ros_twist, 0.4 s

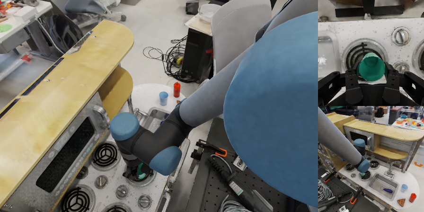R 544 30 88, -6 0 -100, 0 100 0, 44. Camera 367 231 803, 26 -55 -79, -90 -43 0

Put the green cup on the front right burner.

twist: {linear: {x: 0.000, y: 0.000, z: -0.001}, angular: {x: -0.01, y: 0.01, z: -0.01}}
gripper: {position: 0.070}
